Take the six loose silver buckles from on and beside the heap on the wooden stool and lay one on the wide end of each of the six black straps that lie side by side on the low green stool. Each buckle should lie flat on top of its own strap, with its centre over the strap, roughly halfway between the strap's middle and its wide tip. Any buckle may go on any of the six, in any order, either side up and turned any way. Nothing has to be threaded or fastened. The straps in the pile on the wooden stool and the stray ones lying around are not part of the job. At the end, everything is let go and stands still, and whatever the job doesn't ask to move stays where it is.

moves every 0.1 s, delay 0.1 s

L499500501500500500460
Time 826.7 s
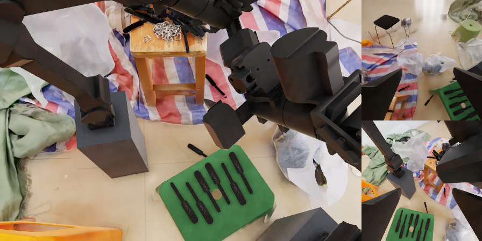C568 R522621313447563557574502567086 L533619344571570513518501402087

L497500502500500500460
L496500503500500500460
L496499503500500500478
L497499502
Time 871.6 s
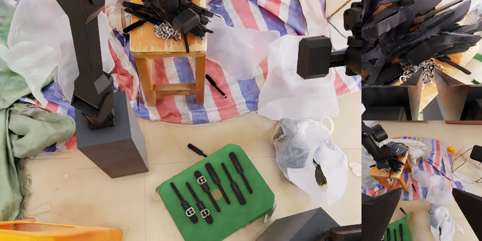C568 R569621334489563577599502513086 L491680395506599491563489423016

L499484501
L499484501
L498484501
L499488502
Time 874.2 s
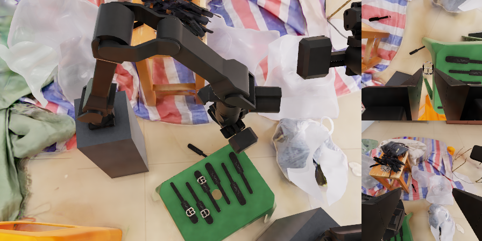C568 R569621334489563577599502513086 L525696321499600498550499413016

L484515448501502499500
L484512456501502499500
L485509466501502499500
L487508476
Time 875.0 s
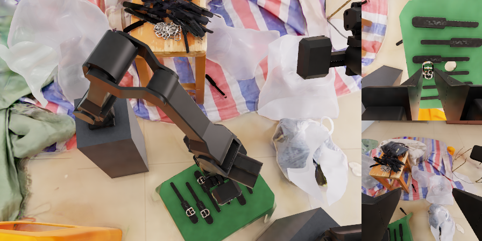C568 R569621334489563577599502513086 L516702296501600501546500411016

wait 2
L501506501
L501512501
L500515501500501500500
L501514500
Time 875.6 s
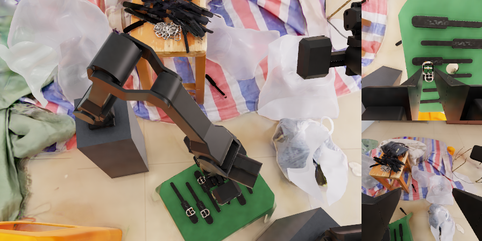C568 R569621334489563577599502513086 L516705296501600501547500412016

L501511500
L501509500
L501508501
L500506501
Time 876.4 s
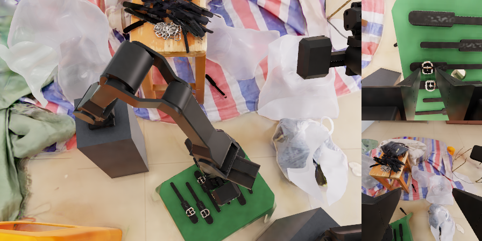C568 R569621334489563577599502513086 L517711296501600501546500411029

hold
hold
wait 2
L499496500
L500492500
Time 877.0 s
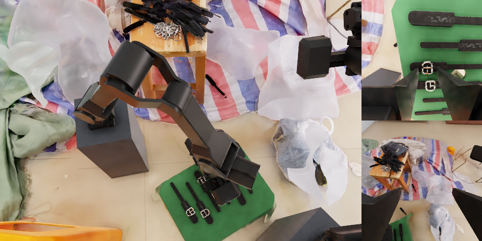C568 R569621334489563577599502513086 L517711296501600501546500411031

L500487499
L500485499
L499485500
L499485500
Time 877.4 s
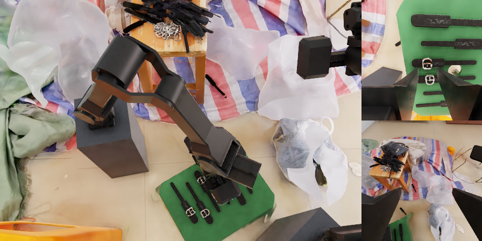C568 R569621334489563577599502513086 L516706296501600501546501411031

L500489499
L500495499
hold
hold
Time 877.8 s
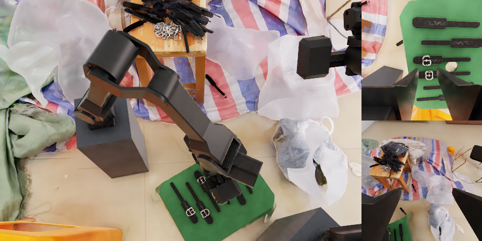C568 R569621334489563577599502513086 L516703296501600501546500411031

hold
L502499503
L505496510500497500500
L509494520500493500500
L514490530499490500500
L515488540500488501500
L515485550500485501500
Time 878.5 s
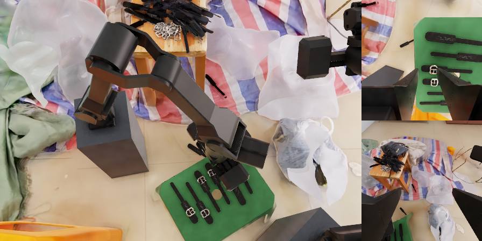C568 R569621334489563577599502513086 L520701303501600501553500415031

L512483558499483501500
L509481565499481500500
L503480570499480500500
L496479573499480501500
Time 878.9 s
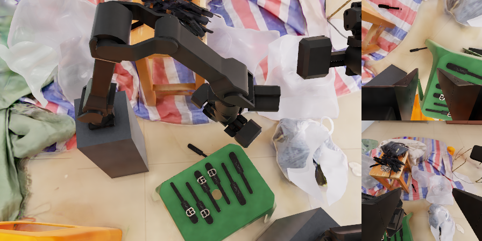C568 R569621334489563577599502513086 L525693329499600500574500433031

L487478574499479501500
L480477573499478500500
L473477570499478500500
L467478564499480501500
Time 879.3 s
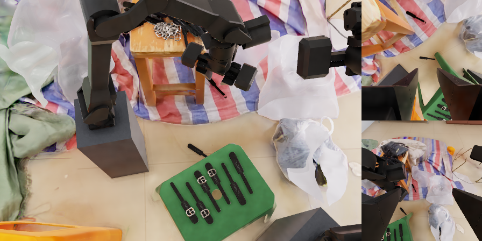C568 R569621334489563577599502513086 L520684358499600498591500458031

L464479557499481500500
L462481550499482500500
L462483541499484500500
L465485533499486500500
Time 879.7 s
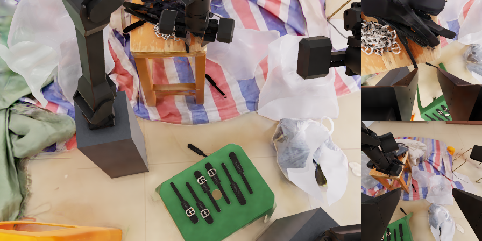C568 R569621334489563577599502513086 L507676380499600496599500484031

L471487525499489499500
L478490518499492499500
L487494510500496500500
L495498504
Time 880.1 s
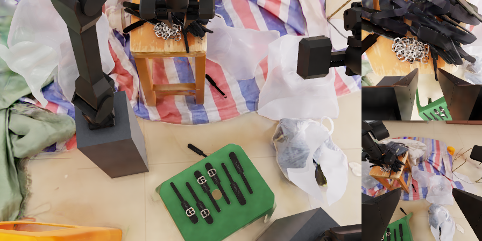C568 R569621334489563577599502513086 L497672389500600494600500498031

hold
hold
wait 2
L501505500500500500469
L501512500500500500469
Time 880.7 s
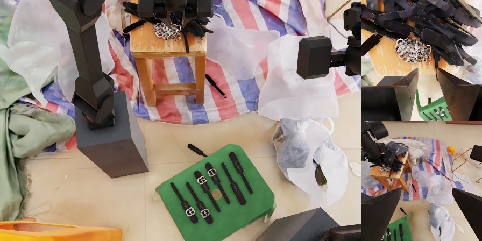C568 R569621334489563577599502513086 L496671390500600494600500499024

L501515500500500500484
L500516500
L500511499
L500511499
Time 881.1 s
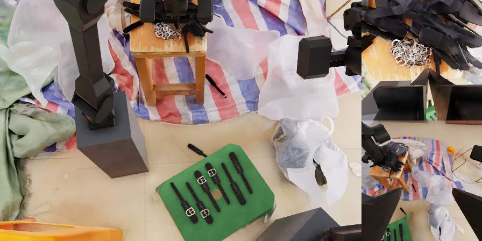C568 R569621334489563577599502513086 L496676390500600495600499499000

L500513500
L500515500
L500511500
L500508500
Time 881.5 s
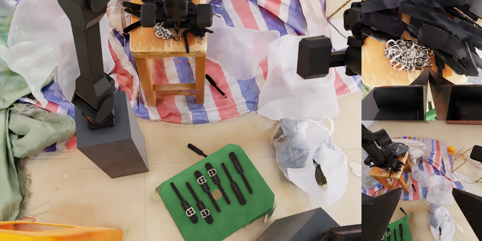C568 R569621334489563577599502513086 L496681389500600495600499499000

L498504496
L497502493
L496501492
L496501492
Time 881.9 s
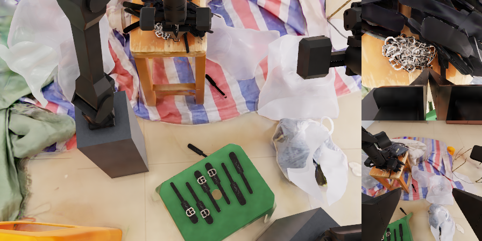C568 R569621334489563577599502513086 L495683388500600494600500498000

L497497495
L499493498
L500488499500500500526
L500485500500500499526
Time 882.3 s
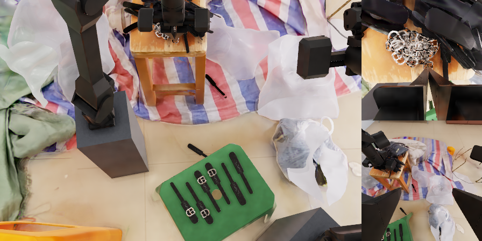C568 R569621334489563577599502513086 L494681386500600494600500499003

L500485500500500499521
L500486500
L500485500
L500489500
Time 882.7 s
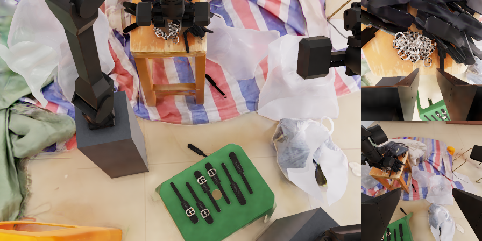C568 R569621334489563577599502513086 L494675387501600495600499499027

L500496499
L500500499
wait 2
L500502500506501498500
L500505499511503495500
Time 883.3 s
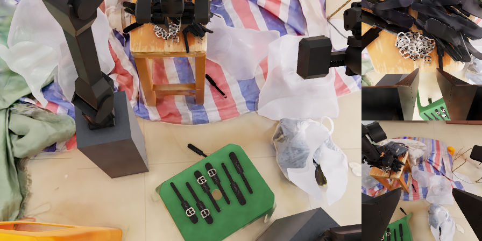C568 R569621334489563577599502513086 L494673386501600496600499499027

L500506499514504493500
L500506499514504493500
L500506499514503493500
L500506499514503493500
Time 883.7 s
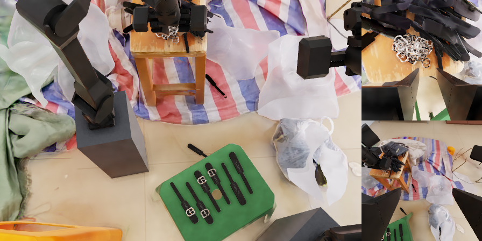C568 R569621334489563577599502513086 L494676386511599513599490493027

L501509501508502496500
L502512503503501499500
L502513504
L502512503
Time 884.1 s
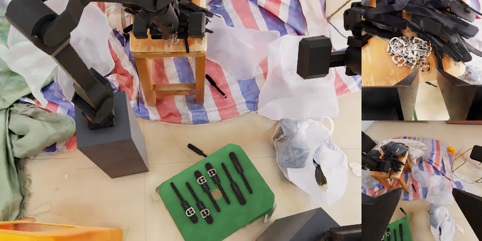C568 R569621334489563577599502513086 L494680386516596523598486489027

L502511503
L501508503
L500505502
L500502500500500500495
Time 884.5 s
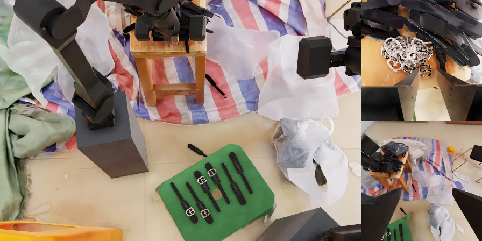C568 R569621334489563577599502513086 L495684387516596523598486489027

L500502500500500500495
L500502499499500500495
L501501499499500500495
L501501500500500500495
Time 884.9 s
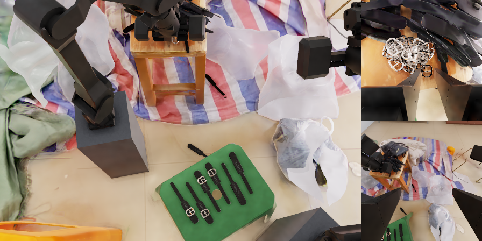C568 R569621334489563577599502513086 L494684387515596523599487490020

L502501500500501500495
L500501499500500500495
L500500500500500500495
L500498497499500500508
